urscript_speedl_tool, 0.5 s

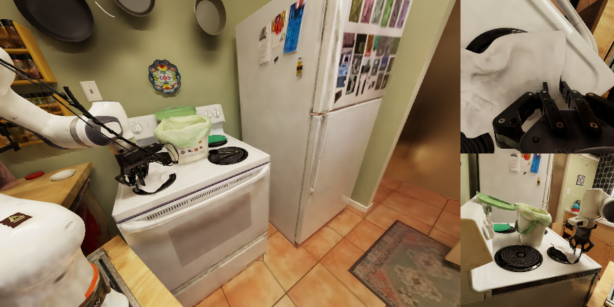R -420 362 513, 0 100 -3, -34 -3 -94, 29. Camera 392, -4 43 90, 100 9 0

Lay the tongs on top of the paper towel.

speedl(in_tool([0.001, 0.001, 0.000, 0.00, 0.00, 0.00]), a=5)
rq_move(173)
